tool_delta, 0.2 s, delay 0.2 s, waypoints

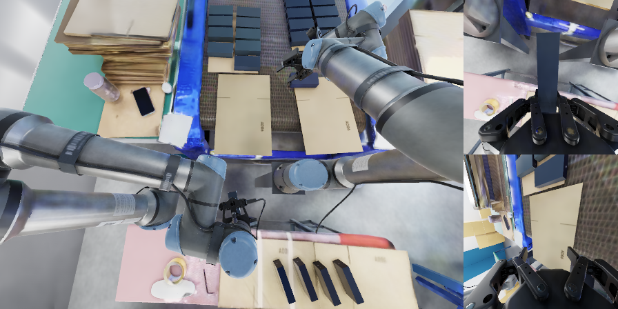R 222 574 483, -67 74 -5, 74 67 -3, 87. L 23 632 -126, 3 100 1, 98 -3 19, 35. Camera 911, 0 98 22, 100 0 0

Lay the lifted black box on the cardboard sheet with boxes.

R480501486505494486501 L575514484503500500465
